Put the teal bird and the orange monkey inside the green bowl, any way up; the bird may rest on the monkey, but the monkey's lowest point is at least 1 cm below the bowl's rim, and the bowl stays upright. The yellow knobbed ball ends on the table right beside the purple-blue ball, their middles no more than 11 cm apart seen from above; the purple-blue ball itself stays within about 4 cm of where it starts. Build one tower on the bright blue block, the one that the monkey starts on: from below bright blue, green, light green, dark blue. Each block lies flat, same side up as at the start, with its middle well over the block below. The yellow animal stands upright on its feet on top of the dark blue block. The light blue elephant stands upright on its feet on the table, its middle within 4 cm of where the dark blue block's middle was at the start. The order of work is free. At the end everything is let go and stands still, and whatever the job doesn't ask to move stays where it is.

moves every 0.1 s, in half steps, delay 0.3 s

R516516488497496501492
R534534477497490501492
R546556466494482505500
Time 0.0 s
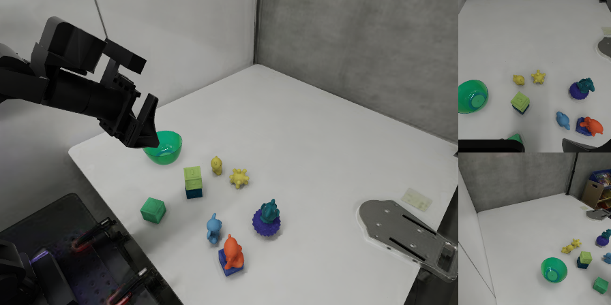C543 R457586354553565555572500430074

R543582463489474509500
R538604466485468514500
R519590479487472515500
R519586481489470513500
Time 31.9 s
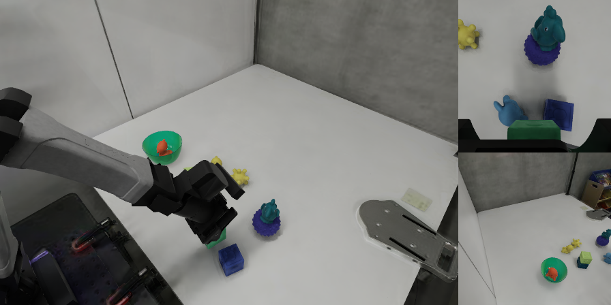C543 R491647333546584530556500417044

R534504467498518499490
R522502476500512500490
R517506480500510500490
R514510483500510500490
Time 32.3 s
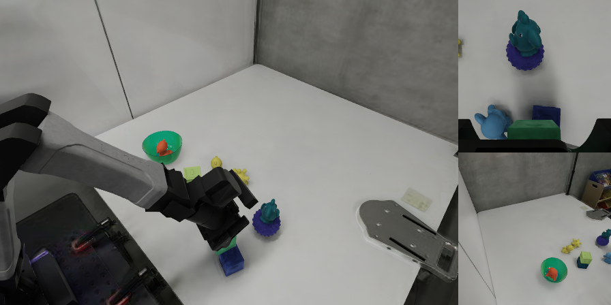C543 R498649329548584526549500413044

R514514483497510501490
R514514481498510499490
R516512482498508499490
R517512480498508499490
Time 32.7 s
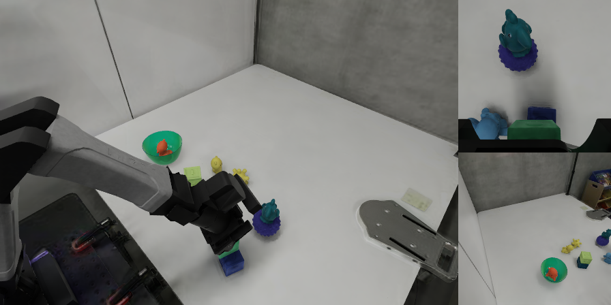C543 R498651328547585525546500411044

R514508481498508499490
R513502485499508497490
R512496487499506497490
R511496487501506498490
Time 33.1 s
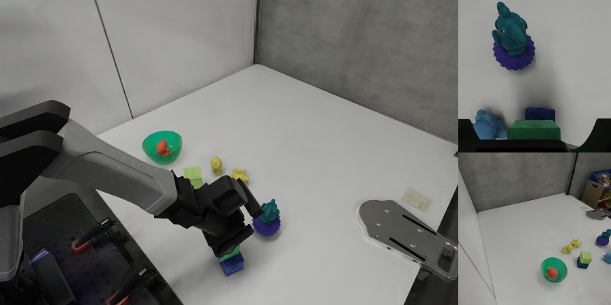C543 R499654327546585524545500411044

R511496487
R511496487
R509496490
R506498494
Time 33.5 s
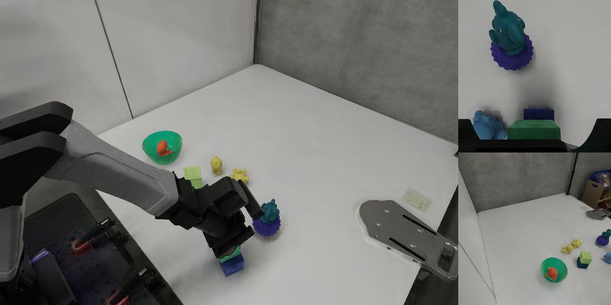C543 R500653327547585523544500410044

hold
hold
hold
hold
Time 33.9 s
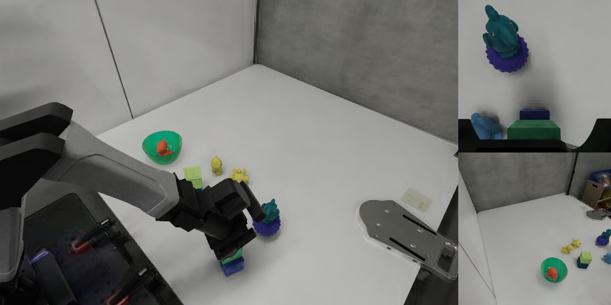C543 R501653326548585523543500410044

hold
R503514503
R507524504
R509530505
R505528506
R505518506
R505512506
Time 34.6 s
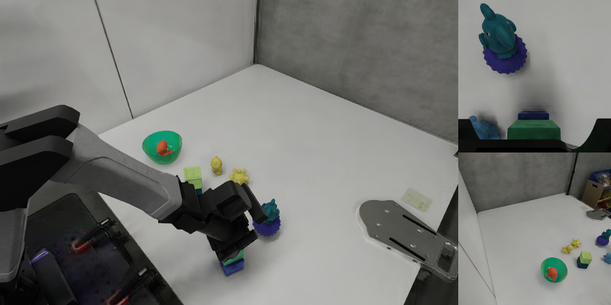C543 R502656326548585522542500409044

R503512505
R503514505
R499518504
R499516504
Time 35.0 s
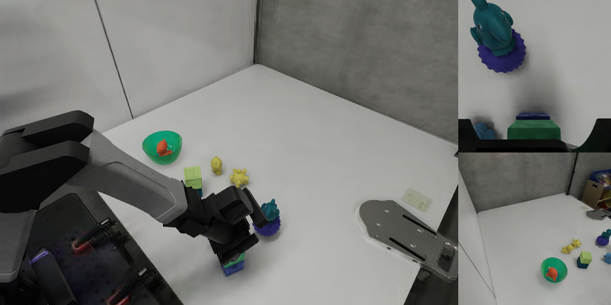C543 R503659326548585522542500409044

R497510503
R497504503
R497504503
R497504503
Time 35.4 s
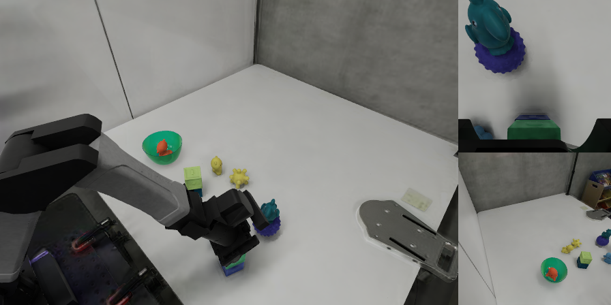C543 R503661326548585522542500409044

R497504503
R497504503
R497504503
R497502503
R497502501
R498502499
R498502499
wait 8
R498502499498500499530
R498502499498500499530
R498502499498500499528
R497500501500500500507
R497496501
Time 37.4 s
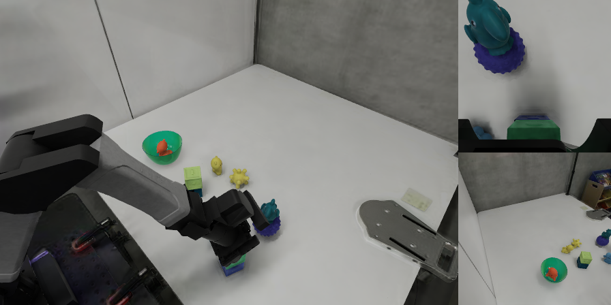C543 R503662326549585522542499409066

R497496501
R497498501
R497498501
R501458503502500494500
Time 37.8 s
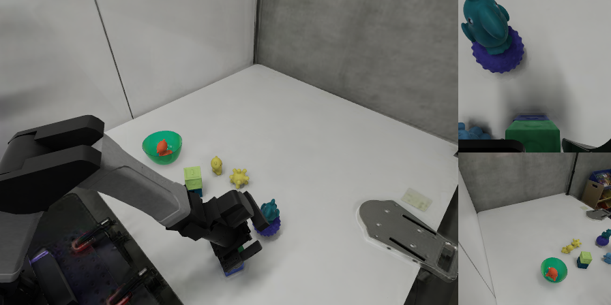C543 R503662326549585522542499409074

R507418504504500489500
R496386499504498487500
R494362498505498485500
R514370509503488484500
R533390521503476484500
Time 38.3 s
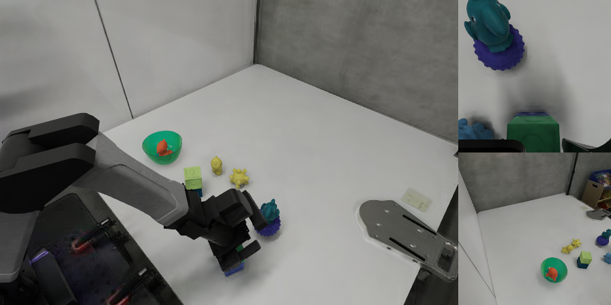C543 R502657325549585522542499409074

R552430535501462490500
R558452548502454492500
R568460557504446493500
R560472561503442497500
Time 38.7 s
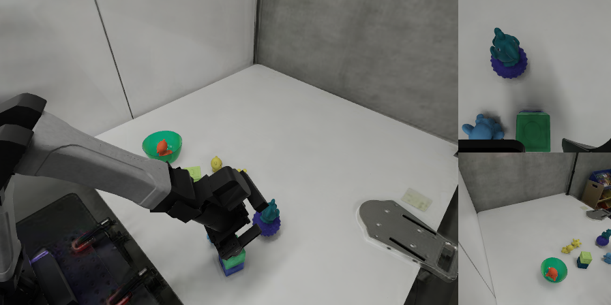C543 R504641326550583524547497412074

R542480547504456495500
R551470552507454490500
R555466557507450492500
R567468567507444492500
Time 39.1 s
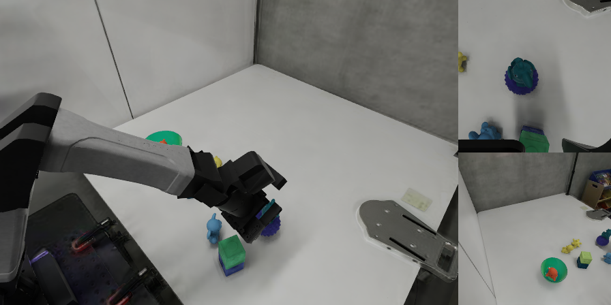C543 R513637333545582535565497424074

R563474566507446490500
R549480557507454490500
R539488550507460492500
R532492544506466494500
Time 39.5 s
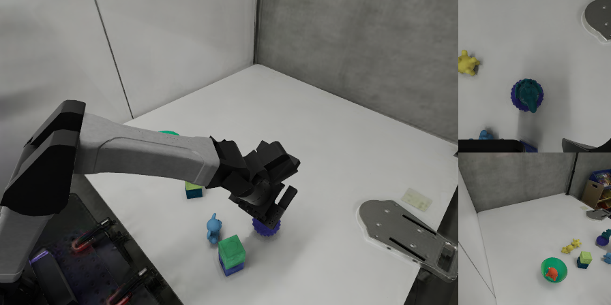C543 R522634339537581545579498439074

R531496541506470494500
R526498538506474494500
R518496531506480495500
R505500523505484497500
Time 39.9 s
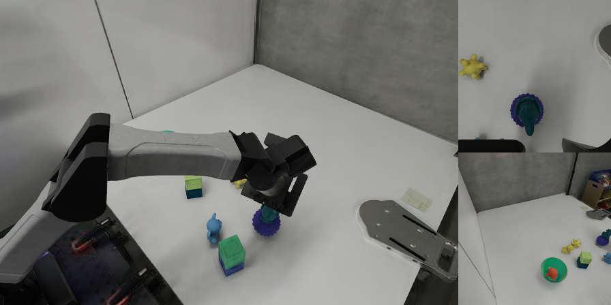C543 R528633344531580551587497451074

R499506516504488499500
R495510515504490501500
R492516512503492503500
R490520512503492505500
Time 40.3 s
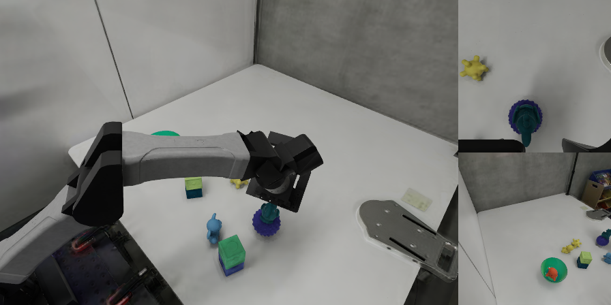C543 R530633346529580553590497456074

R490518512503492505500
R490518512503492505500
R490514512503492503500
R493510510503494503500
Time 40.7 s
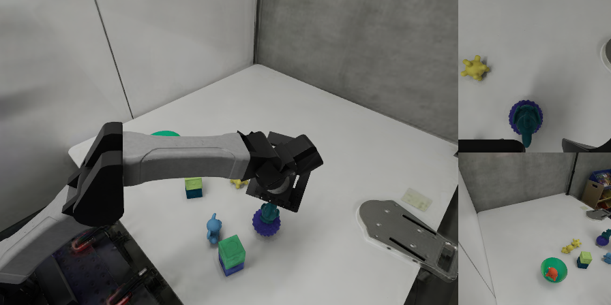C543 R530634346528580554590497457074

R493510510503494503500
R493510508501494503500
R494508506
R496504505
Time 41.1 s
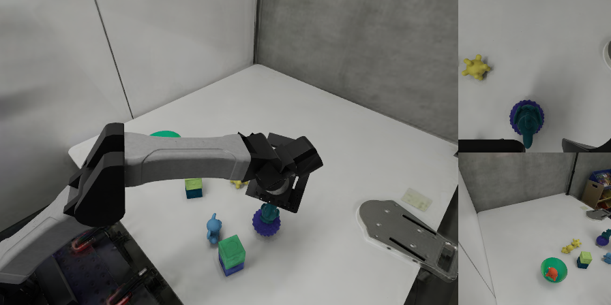C543 R529635347527579554591498458074

hold
hold
hold
hold
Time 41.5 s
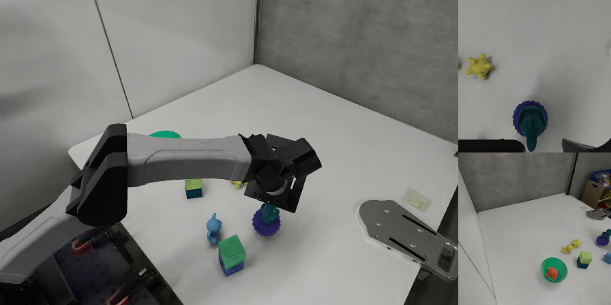C543 R528636348525579555592499460074

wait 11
R500522500499500502500
R497542501499500504500
R495556503498502506500
R489554501498500508500
R485556501497500510500
R489550503498502506500
R492546506
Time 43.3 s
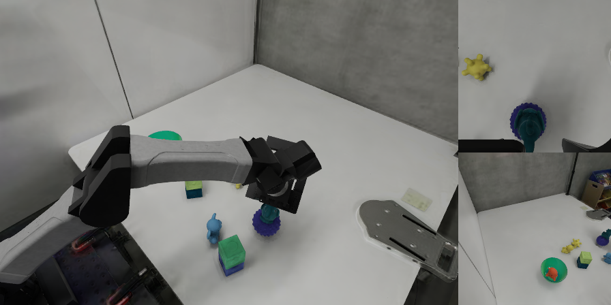C543 R529640348525579555592499460074

R489544503498502508500
R489540503498502508500
R491534501498502506500
R499524504499502502500
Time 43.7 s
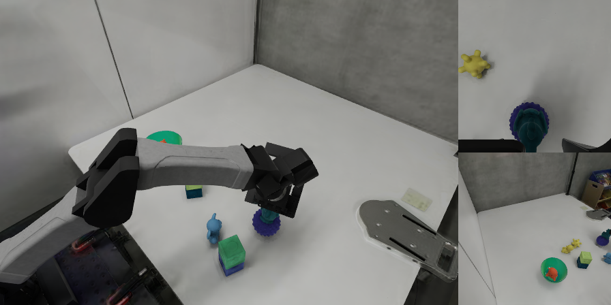C543 R529644349525579556592499460074

R504518508501502498500
R504520508
R499522504
R496522501
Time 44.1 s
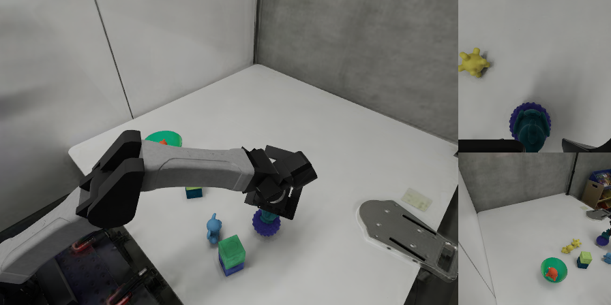C543 R530646350525579556592499461074

R497516501
R500508500
R500506500
R500506500
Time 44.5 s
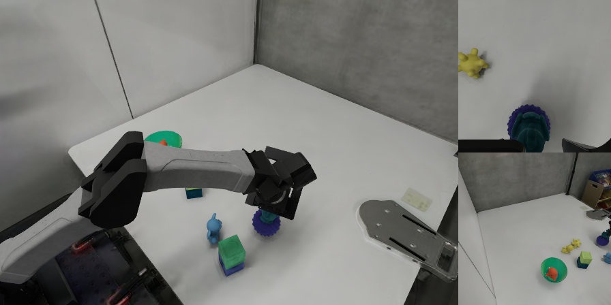C543 R530648350525579556592499461074

R499506502
R500506500
hold
hold
